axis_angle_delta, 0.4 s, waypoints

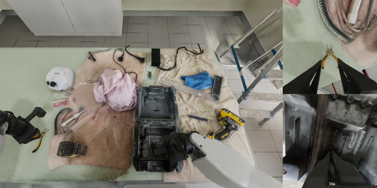R 386 -7 17, -3 18 -98, 98 22 1, 7. L 455 585 35, 1 0 -100, -59 -81 -1, 46. Camera 328 111 678, 46 -1 -89, 0 -100 1

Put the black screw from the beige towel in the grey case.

right position: 0.0 0.0 0.0; rotation: 0.37 -0.01 0.93 0.1; gripper: 1.7
left position: -0.1 -0.1 -1.4; rotation: 0.92 -0.26 0.29 0.3; gripper: 4.6
